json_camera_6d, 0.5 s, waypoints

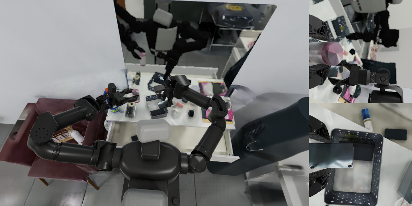R 84 5 1234, -17 59 79, -36 -78 51, 57. L -123 -67 1073, 77 -29 57, 59 68 -44, 45. Camera 1129, 1 -55 -84
{"right": {"position": [0.084, 0.005, 1.234], "rotation": [-0.917, 0.194, -0.348, -0.359, -0.782, 0.509], "gripper": 0.057}, "left": {"position": [-0.123, -0.067, 1.073], "rotation": [0.263, -0.674, -0.690, 0.586, 0.680, -0.441], "gripper": 0.045}}

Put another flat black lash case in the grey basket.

{"right": {"position": [0.010, -0.021, 1.253], "rotation": [-0.947, 0.119, -0.299, -0.267, -0.808, 0.525], "gripper": 0.045}, "left": {"position": [-0.123, -0.067, 1.073], "rotation": [0.263, -0.675, -0.690, 0.586, 0.680, -0.441], "gripper": 0.034}}
